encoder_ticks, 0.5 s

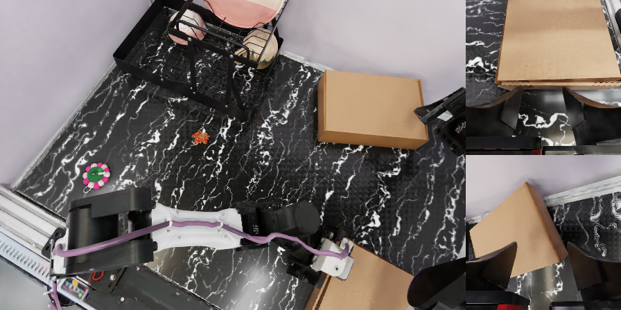R joints -5 149 136 -27 -18 19, 663 -299 95, 77 24 -59, -6 -90 -44, 86. L joints -56 124 75 19 33 18, 243 -196 52, -4 -91 -42, -100 5 -1, 70. Camera 146 -20 750, 31 17 -94, 45 -89 -1
1993,3739,3600,1746,1847,2270,86,1412,3462,2905,2262,2425,2250,70

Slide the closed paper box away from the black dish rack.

1994,3780,3659,1739,1835,2276,86,1384,3531,2996,2242,2371,2208,70
